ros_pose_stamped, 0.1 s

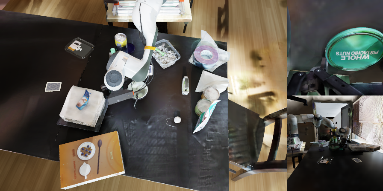R 631 -213 4, -43 -16 -89, 35 -94 0, 85. Camera 1186 -33 950, -46 0 -89, -1 100 0
pose: {position: {x: 0.6310, y: -0.2131, z: 0.0036}, orientation: {x: 0.956, y: 0.174, z: -0.232, w: 0.043}}
gripper: {position: 0.0851}

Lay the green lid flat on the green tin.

pose: {position: {x: 0.6302, y: -0.2117, z: 0.0223}, orientation: {x: 0.956, y: 0.175, z: -0.232, w: 0.042}}
gripper: {position: 0.0448}
